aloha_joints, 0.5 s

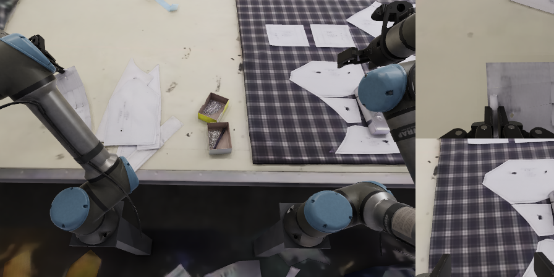R joints -74 -53 -110 -79 83 16, 368 -448 416, 50 -1 -87, -3 -100 -1, 87. L joints -45 -128 -77 -70 62 118, 675 676 79, 26 -42 -87, -94 -32 -13, 8. Camera -180 -17 925, 50 0 -86, 1 -100 1
[-0.793, -2.228, -1.352, -1.227, 1.082, 2.062, 0.10, -1.286, -0.927, -1.927, -1.374, 1.445, 0.275, 1.00]

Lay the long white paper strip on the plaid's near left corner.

[-0.799, -2.230, -1.334, -1.246, 1.071, 2.052, 0.00, -1.286, -0.927, -1.927, -1.374, 1.445, 0.275, 1.00]
